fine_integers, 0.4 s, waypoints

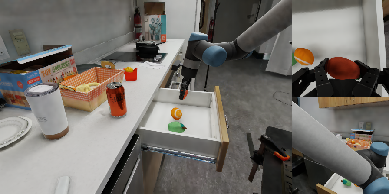R 578 -245 -46, 17 5 -99, 19 -98 -1, 52. Camera 293 496 359, 51 -72 -47, -83 -56 -4
57785,-24490,-4635,-30849,-2987,-2636,5231

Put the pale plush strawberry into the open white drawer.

57698,-24364,-10782,-30799,-2994,-2547,1358
